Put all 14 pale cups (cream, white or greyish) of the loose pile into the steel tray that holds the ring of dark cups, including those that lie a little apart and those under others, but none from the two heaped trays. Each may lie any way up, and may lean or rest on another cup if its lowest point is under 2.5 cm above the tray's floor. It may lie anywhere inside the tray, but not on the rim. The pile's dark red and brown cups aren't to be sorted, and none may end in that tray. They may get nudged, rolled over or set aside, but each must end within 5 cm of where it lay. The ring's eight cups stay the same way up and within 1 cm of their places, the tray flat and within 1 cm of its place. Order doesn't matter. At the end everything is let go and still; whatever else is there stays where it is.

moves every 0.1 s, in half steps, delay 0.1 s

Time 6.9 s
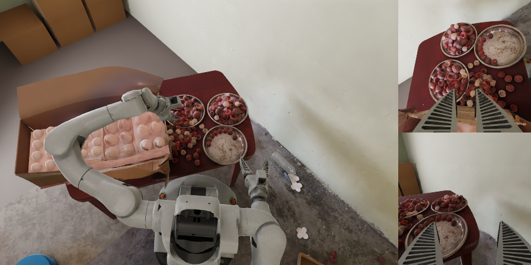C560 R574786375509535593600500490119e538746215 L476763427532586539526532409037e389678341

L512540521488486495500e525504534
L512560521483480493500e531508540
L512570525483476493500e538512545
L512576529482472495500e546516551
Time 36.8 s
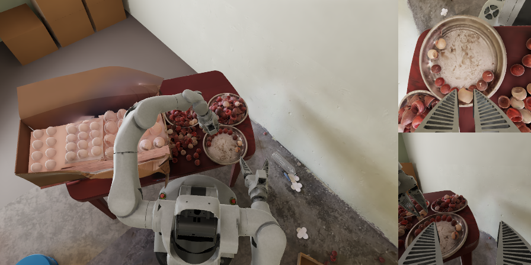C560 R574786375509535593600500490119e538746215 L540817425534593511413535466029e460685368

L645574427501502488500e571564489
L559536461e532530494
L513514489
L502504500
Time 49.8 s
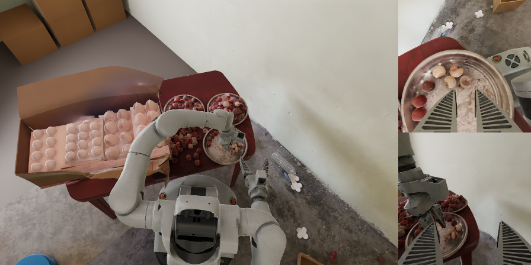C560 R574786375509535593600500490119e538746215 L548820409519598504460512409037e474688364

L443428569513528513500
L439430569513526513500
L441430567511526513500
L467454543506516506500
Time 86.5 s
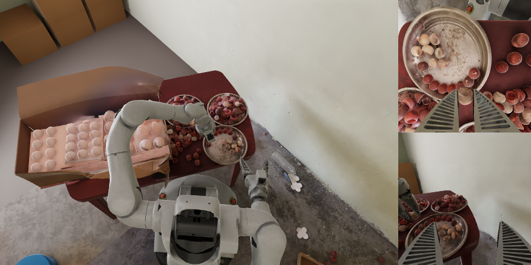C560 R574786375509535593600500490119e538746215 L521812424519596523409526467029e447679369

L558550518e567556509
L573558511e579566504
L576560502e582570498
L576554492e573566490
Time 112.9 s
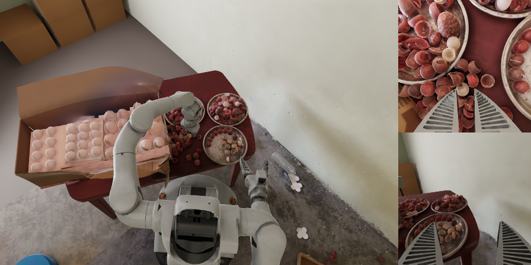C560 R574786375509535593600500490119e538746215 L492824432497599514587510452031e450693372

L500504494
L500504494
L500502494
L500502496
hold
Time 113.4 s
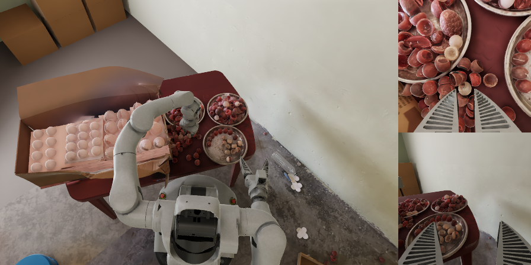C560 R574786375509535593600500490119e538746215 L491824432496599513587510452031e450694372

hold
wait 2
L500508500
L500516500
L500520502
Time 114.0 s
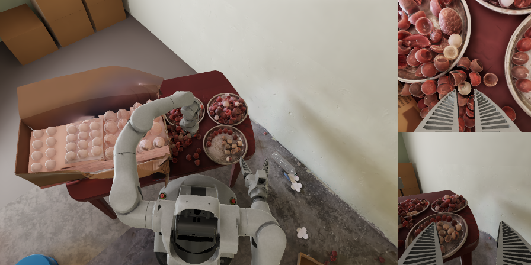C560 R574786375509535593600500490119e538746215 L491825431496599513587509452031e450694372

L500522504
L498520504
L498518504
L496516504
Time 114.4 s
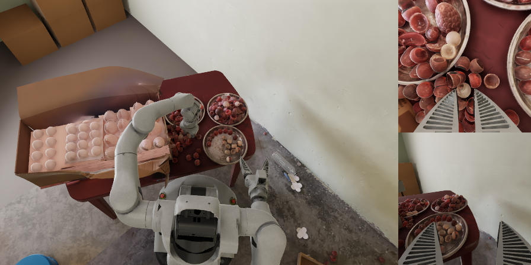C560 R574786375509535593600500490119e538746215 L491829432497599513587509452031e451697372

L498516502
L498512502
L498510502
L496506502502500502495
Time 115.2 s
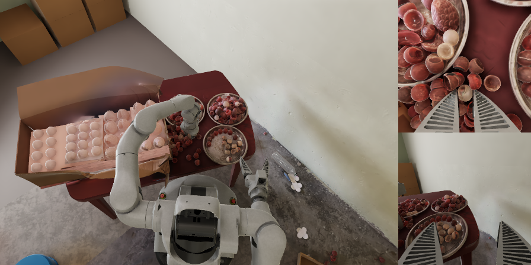C560 R574786375509535593600500490119e538746215 L492832432497599513587509452027e452699373

L492494505500500502507
L496494498
L498492498
L498488502
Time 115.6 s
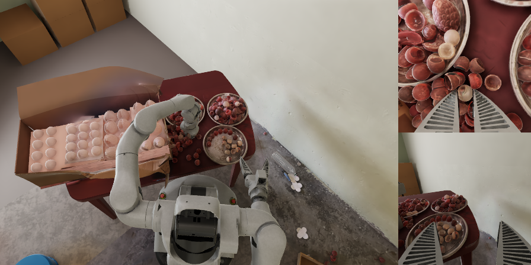C560 R574786375509535593600500490119e538746215 L491831431497599513587509451027e452698372

L496484502
L506464498502504500500
L517446493502508498500
L545434485502518494500
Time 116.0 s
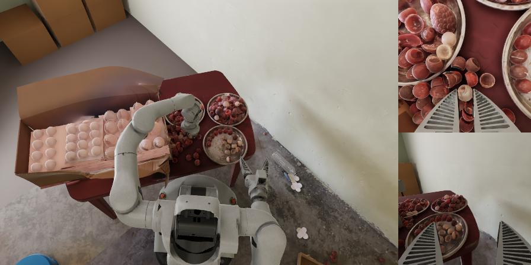C560 R574786375509535593600500490119e538746215 L494827430498599513586508449027e451695372

L568430475501526492500
L584430468501530490500
L584430468501532490500
L547458482502520494500
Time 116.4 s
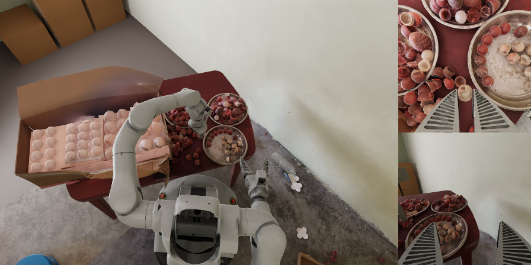C560 R574786375509535593600500490119e538746215 L511812423509599512574502432027e450687371

L512486495
hold
L498496504
L498496504
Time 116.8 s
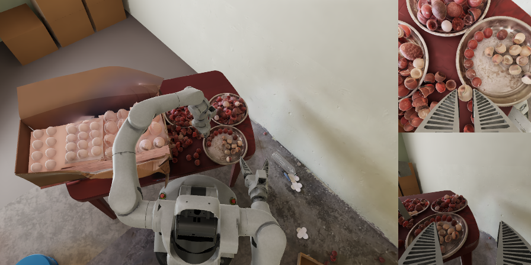C560 R574786375509535593600500490119e538746215 L512810422510599512572501430027e450685370

L498496504
hold
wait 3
L516514495500500496500e496510502
L555546480499500484500e487532509
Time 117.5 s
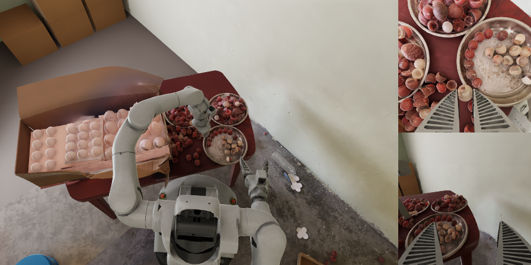C560 R574786375509535593600500490119e538746215 L512810423510599513572502430027e450686371

L601574456498502468500e473558514
L626578436497502460500e465572515
L619560433497502462500e467572511
L582536450496502472500e478552506
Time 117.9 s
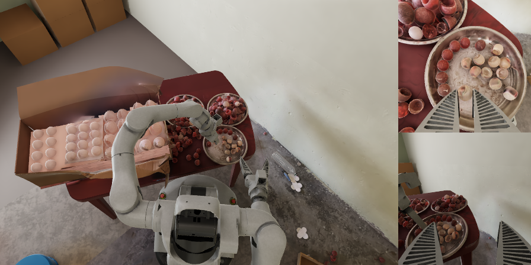C560 R574786375509535593600500490119e538746215 L535823414534593513569485429027e445695373

L536518473497500488500e490526503
L510506493
hold
hold
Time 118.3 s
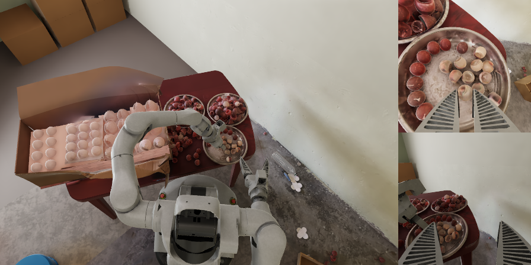C560 R574786375509535593600500490119e538746215 L540825410539591511567480429027e443700373

hold
hold
hold
hold
hold
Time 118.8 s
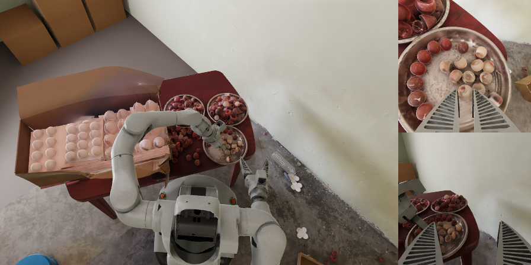C560 R574786375509535593600500490119e538746215 L540825410539591511567480429027e443701373

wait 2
L500508500
L500514500
L500520498
L500522496
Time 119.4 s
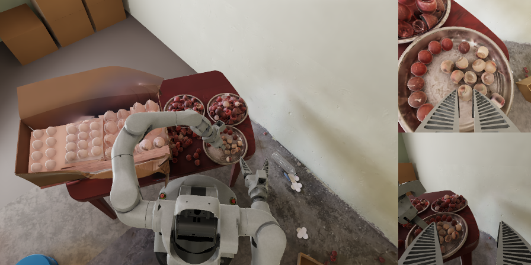C560 R574786375509535593600500490119e538746215 L540827411539591512568481429027e443702373

L502516494
L503508492
L503504492498500498514
L503502492498500498508
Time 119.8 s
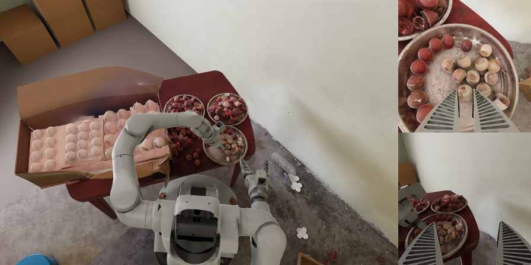C560 R574786375509535593600500490119e538746215 L540829411539591513568481429032e443703373

L499492492
L495480492
L483462493496508506500
L472450496497516512500
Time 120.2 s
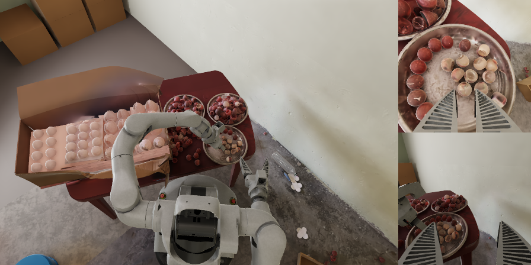C560 R574786375509535593600500490119e538746215 L538827410538592512568481429035e443701373

L466448497497524516500
L458452499500528520500
L450458502500530524500
L450458500498530524500
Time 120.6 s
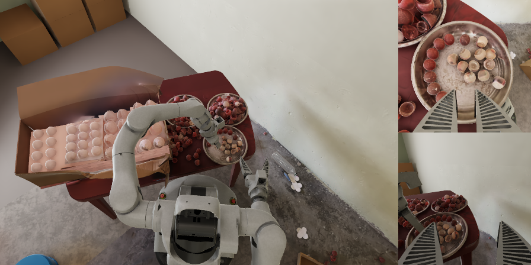C560 R574786375509535593600500490119e538746215 L530818410527596506557489418035e448691372

L448458500498530524500
L448458498498530524500
L450458498496530524500e562444469
L452458498496528524500e566444465
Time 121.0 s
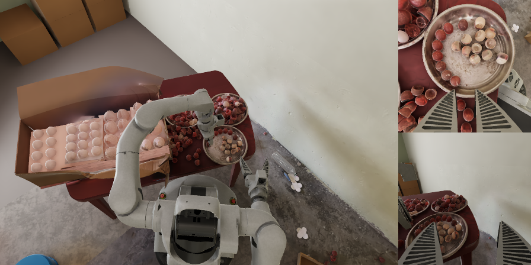C560 R574786375509535593600500490119e538746215 L518811411510600500539496408035e458683369

L460450505500530520500
L458454501500530520500
L478472498499518512500e532470475
L500486494500506504500e519484485
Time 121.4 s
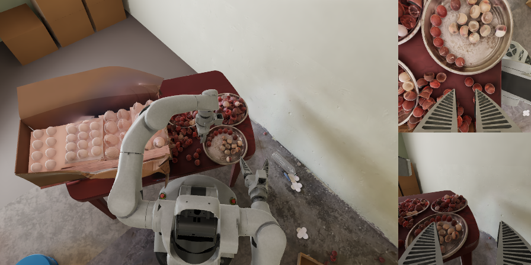C560 R574786375509535593600500490119e538746215 L507804412494600499520500402035e467675363

L508492493
L504496494
L502498496
L502498496
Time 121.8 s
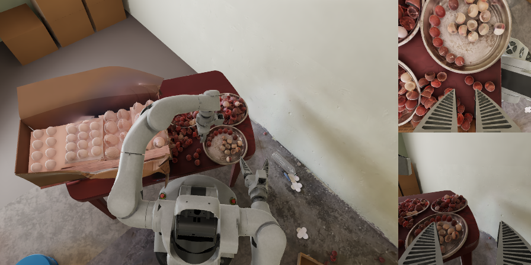C560 R574786375509535593600500490119e538746215 L508803412493600500518501402035e470674362

L502498496
hold
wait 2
L453522510498498506500e491510509
L343568524496498522500e470532524
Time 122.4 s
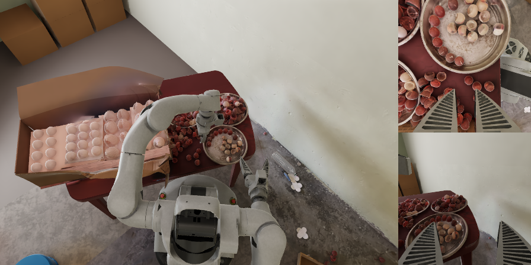C560 R574786375509535593600500490119e538746215 L506803412492600499519501402035e469674362

L257602516489500535500e453550536
L297586491486500527500e456544529
L413542485491500511500e477522514
L483512491
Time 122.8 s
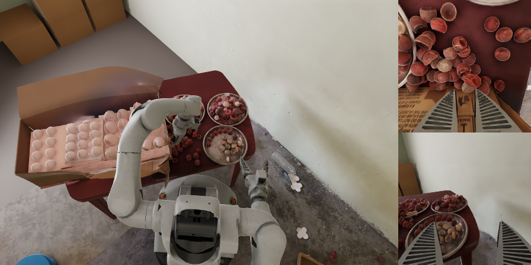C560 R574786375509535593600500490119e538746215 L469818415474596494520500402035e463681367

L500504494
L500504496
L498504498
L500502498
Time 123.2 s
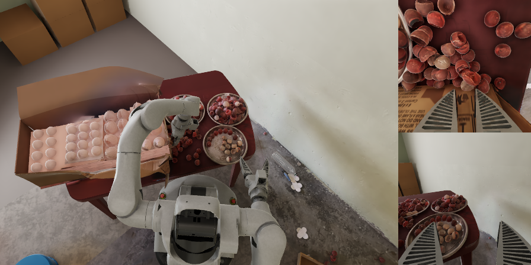C560 R574786375509535593600500490119e538746215 L468819414473596493520499402035e462682367

hold
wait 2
L498504498500500500495
L498510498500502500495
L498514500
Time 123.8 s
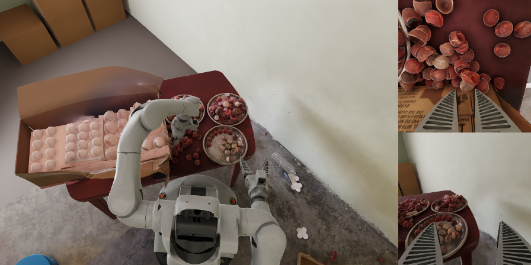C560 R574786375509535593600500490119e538746215 L468819414473596493519498402031e462682367

L498516504
L497516508
L497516512
L499516508
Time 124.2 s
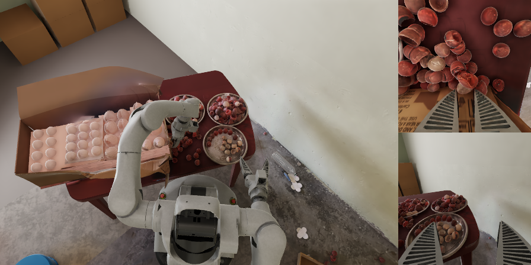C560 R574786375509535593600500490119e538746215 L468822413474596492519497402030e462684368

L500518500
L502518498
L502516500
L500512502
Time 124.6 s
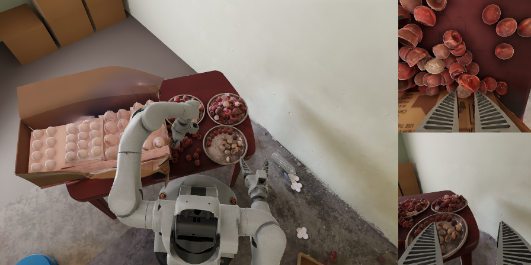C560 R574786375509535593600500490119e538746215 L468826412473596493518498402030e462686368

L498510504
L498504504502498500495
L500502506502498500495e512496495
L500500506502500500494e512494495
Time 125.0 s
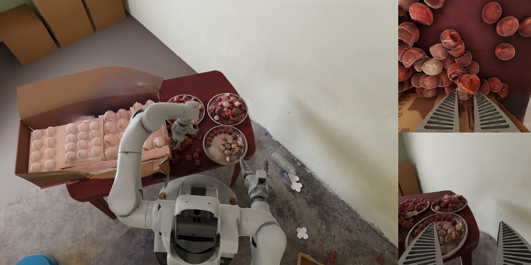C560 R574786375509535593600500490119e538746215 L467827411473596492519497402026e462687369

L501496514504502500494
L499494512504500500494
L497494510504500500494
L498492506502500500495
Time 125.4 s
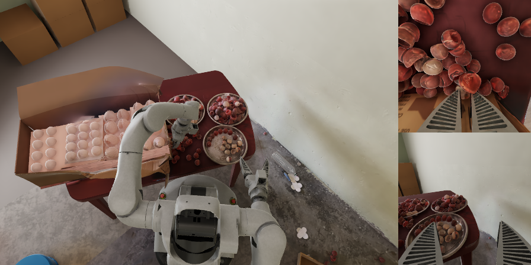C560 R574786375509535593600500490119e538746215 L467827412474596493519498402015e463686368

L500490506
L500486506
L500484504
L502464504500500498500
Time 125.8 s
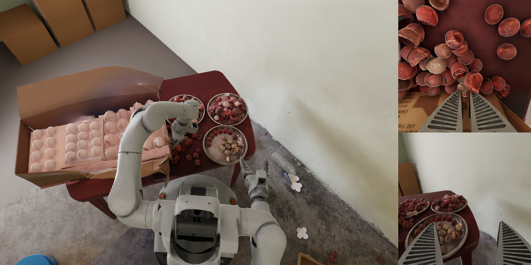C560 R574786375509535593600500490119e538746215 L468825414474596494519499402013e461683368

L502446506502498496500
L522442504505498482500
L540448495506500471500
L546452501510500467500
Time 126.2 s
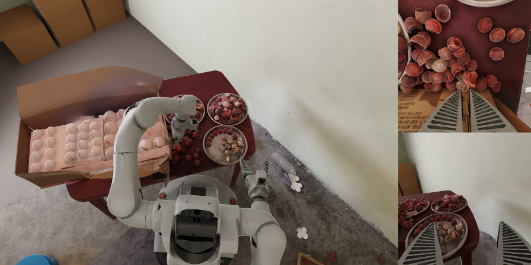C560 R574786375509535593600500490119e538746215 L471816413482598494519498402013e456676366

L552454496509498465500
L554456496509498465500
L556456496509498465500
L558456494509498465500
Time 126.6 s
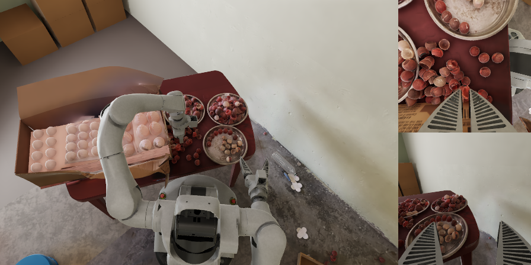C560 R574786375509535593600500490119e538746215 L483807411509600501518499402013e436667363

L556456494509498465500
L534472497504498480500
L510488503501498492500
L504496504
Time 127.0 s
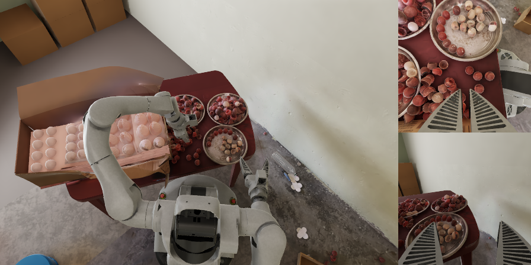C560 R574786375509535593600500490119e538746215 L490802410524597504519500402013e425665360

hold
hold
hold
hold
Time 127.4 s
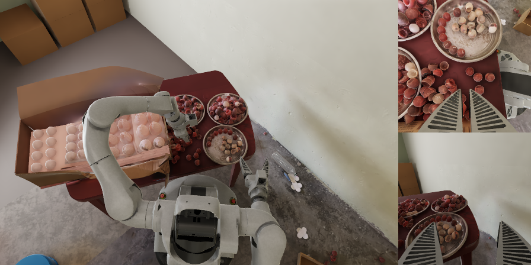C560 R574786375509535593600500490119e538746215 L490802410524597504519500402013e425665360

hold
hold
hold
L488506503499500508509
L478512506497500514509
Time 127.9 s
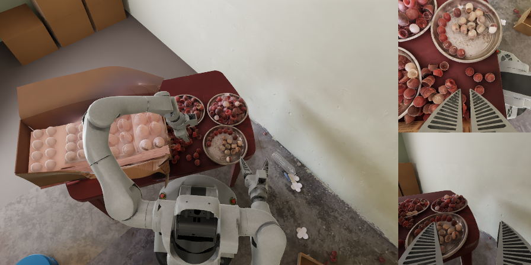C560 R574786375509535593600500490119e538746215 L490802410523597505519500402015e426665360

L472514502495500516506
L472518496493500515500
L472516498493500515500
L470516498495502516509
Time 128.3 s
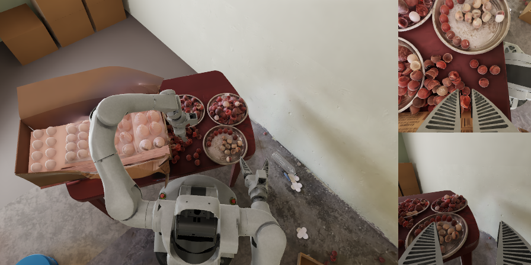C560 R574786375509535593600500490119e538746215 L485804412514599503520501402022e432665361

L470518498495502516509
L472518498493500517505
L472516498493500517500
L472516498493502517500
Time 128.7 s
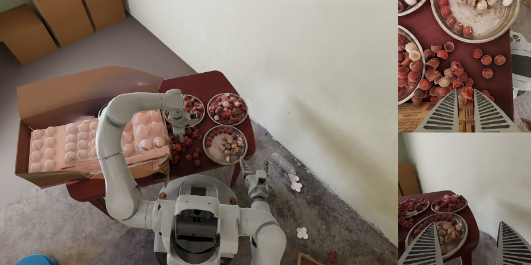C560 R574786375509535593600500490119e538746215 L479807414501600501519501402030e441667363

L474516498493500515500
L478516498495500514500
L478516496495500512500
L482516495495500512500
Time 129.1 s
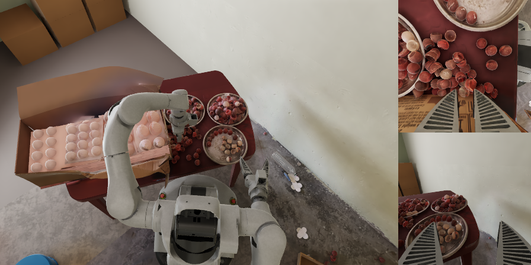C560 R574786375509535593600500490119e538746215 L475809415493600499519500402030e447669365

L482514495495500510500
L483512493495500508500
L486510495497500508500
L488508495497500508500
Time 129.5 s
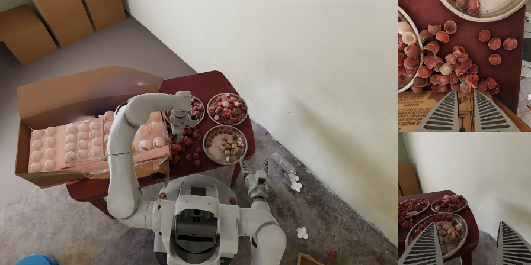C560 R574786375509535593600500490119e538746215 L472811415487599497519500402030e452672365

L489506493496500506500
L491508493496500504500
L491510493496500506500
L493510492496500506500
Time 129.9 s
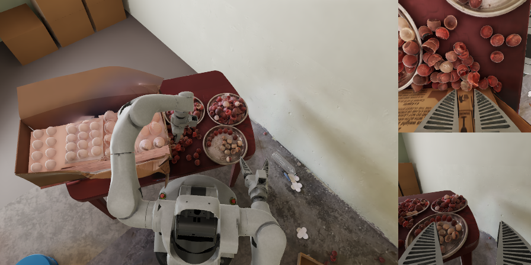C560 R574786375509535593600500490119e538746215 L471813416483598497519500402030e455673366

L493510490496500506500
L493510492496498504500
L493508492496498504500
L493508492496500504500
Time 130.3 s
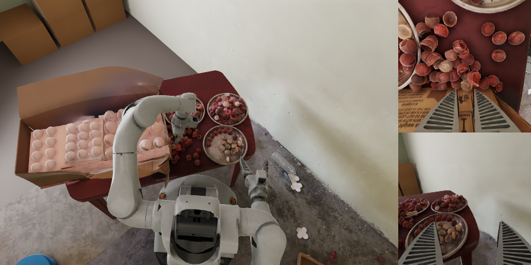C560 R574786375509535593600500490119e538746215 L470814416480598496519500402030e458676366

L493508490496500504500
L493508492496500504500
L493506492496500504500
L495506492496500504500
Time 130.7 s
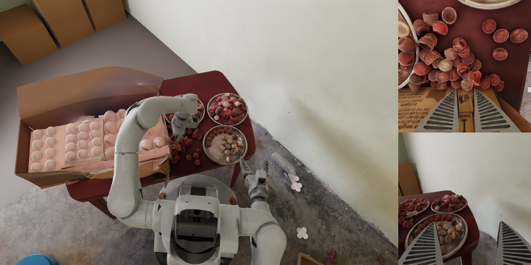C560 R574786375509535593600500490119e538746215 L470815416478597496519500402030e460677366

L493508492496498504500
L493508492496498504500
L493508490496500504500
L495506490496500504500
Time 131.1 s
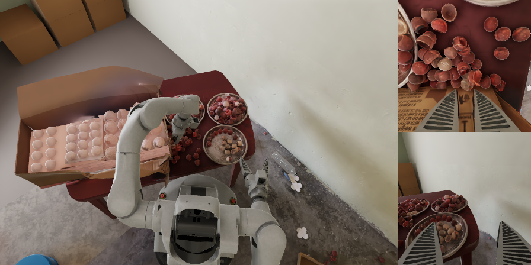C560 R574786375509535593600500490119e538746215 L469817415475597495519500402030e462679366

L495504492
L495504492
L495502492
L495502492
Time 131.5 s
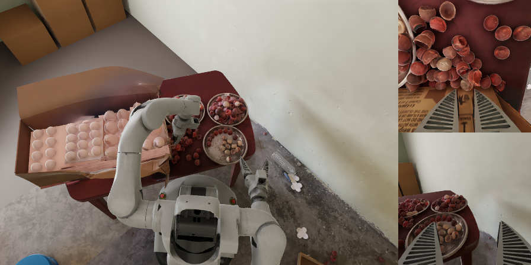C560 R574786375509535593600500490119e538746215 L469817415474596495519499402030e463680366

L495502492
L498500494
hold
hold
hold
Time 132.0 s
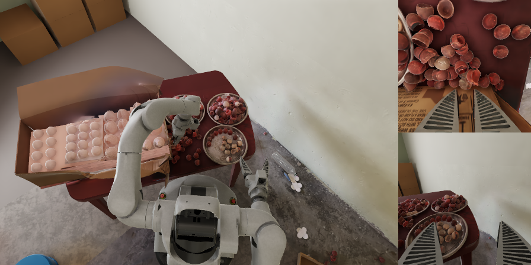C560 R574786375509535593600500490119e538746215 L469817414474596494519499402030e463681366

hold
L500508504500500500495
L502516506500500500495
L504518506500500500494
L504512504500502500494
L502512502500502500494
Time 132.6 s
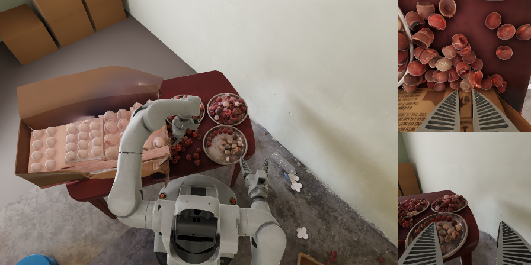C560 R574786375509535593600500490119e538746215 L469820416473596494519499402020e464683367

L502514502500500500494
L502514504500500500494
L502512504500502500495
L502512500
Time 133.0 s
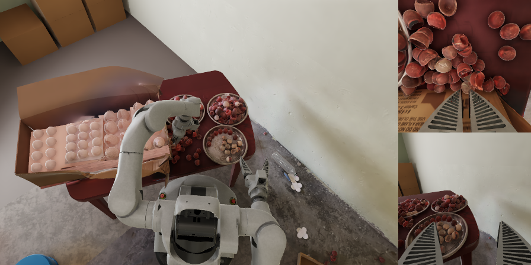C560 R574786375509535593600500490119e538746215 L468822416473596494519499402012e465685367

L500512500
L500510502
L500508504
L498508506
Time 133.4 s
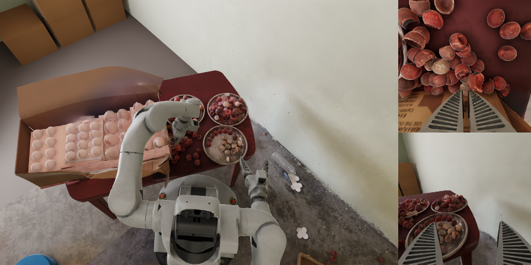C560 R574786375509535593600500490119e538746215 L468824415473596493519498402010e465686368

L498508506
L498508506
L501506508
L501506508
